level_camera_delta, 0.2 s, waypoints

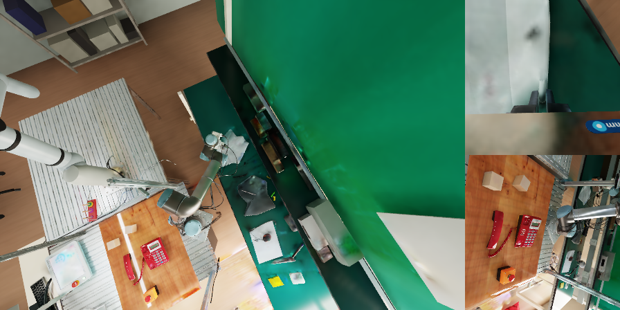R -131 1378 386, 6 99 15, -94 0 33, 9. Camera 1422, 0 98 21, 100 0 0

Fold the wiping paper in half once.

R505435498507505497491
